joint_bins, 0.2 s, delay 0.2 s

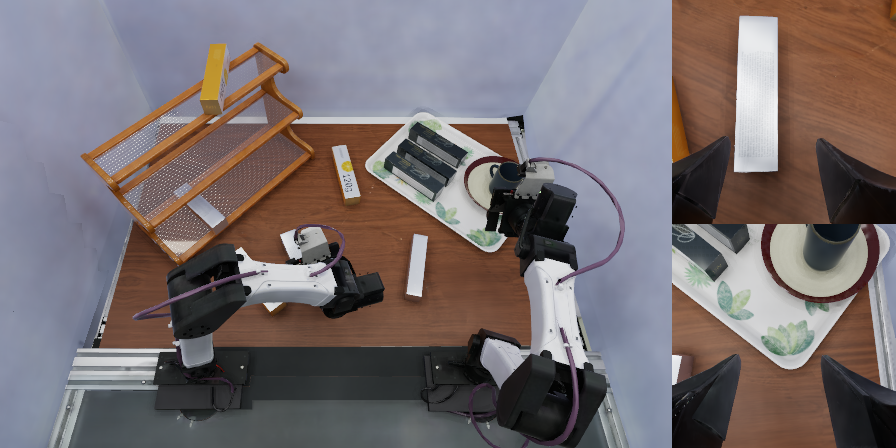R joints -17 56 43 -19 -11 -9, 305 -370 187, 84 -6 -54, -6 -100 3, 67. L joints -73 105 65 -59 -58 -102, 211 63 86, 78 33 -53, 41 -91 4, 69. Camera -168 16 966, 49 -1 -87, 0 -100 1

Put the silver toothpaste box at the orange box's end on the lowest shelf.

128 128 128 127 127 128 199 129 128 128 128 127 127 207
